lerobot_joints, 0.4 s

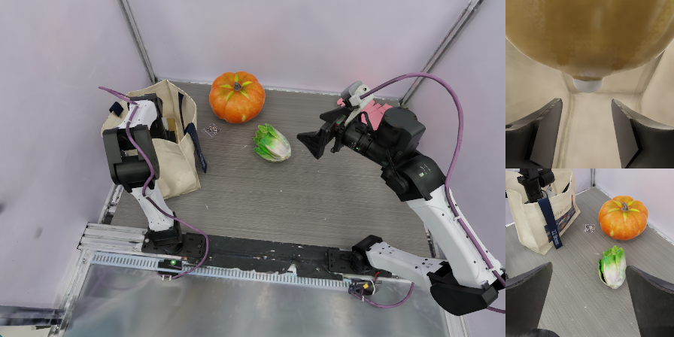R joints 37 57 74 -26 -15 -2, 234 -77 404, 61 78 -15, 79 -62 0, 87. L joints 16 104 77 -67 -4 -6, 265 385 81, -9 4 -100, 36 -93 -7, 58. Camera -196 45 929, 49 3 -87, 9 -100 2
{"right_j1.pos": 36.8, "right_j2.pos": 56.8, "right_j3.pos": 74.4, "right_j4.pos": -26.2, "right_j5.pos": -15.0, "right_j6.pos": -2.1, "right_grip.pos": 99, "left_j1.pos": 15.8, "left_j2.pos": 103.9, "left_j3.pos": 77.1, "left_j4.pos": -67.4, "left_j5.pos": -3.5, "left_j6.pos": -5.8, "left_grip.pos": 66}

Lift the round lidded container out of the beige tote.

{"right_j1.pos": 36.8, "right_j2.pos": 56.8, "right_j3.pos": 74.2, "right_j4.pos": -26.2, "right_j5.pos": -15.0, "right_j6.pos": -2.1, "right_grip.pos": 100, "left_j1.pos": 15.5, "left_j2.pos": 105.6, "left_j3.pos": 73.2, "left_j4.pos": -62.5, "left_j5.pos": -3.7, "left_j6.pos": -6.1, "left_grip.pos": 67}
